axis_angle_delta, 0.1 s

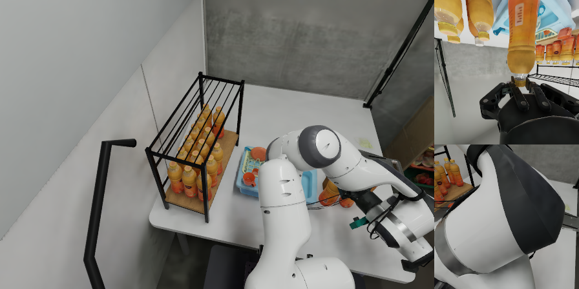R 457 -247 328, 88 45 -16, -45 89 4, 32. Camera -149 173 1152, 65 9 -76, 13 -99 0

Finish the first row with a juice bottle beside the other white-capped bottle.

position: -0.6 -4.5 -1.2; rotation: -0.38 -0.38 -0.84 4.1; gripper: 0.0
